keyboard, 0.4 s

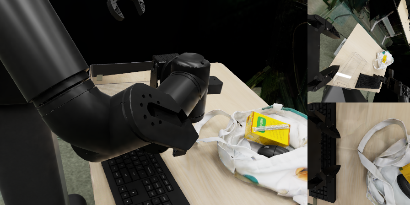R 39 532 663, -3 100 -1, 35 0 -94, 94. L -74 353 1190, 44 78 -44, -70 0 -71, 94. Camera 553, 0 51 86, 100 0 0

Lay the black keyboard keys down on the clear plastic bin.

R> a7 f27 s5 L> x1
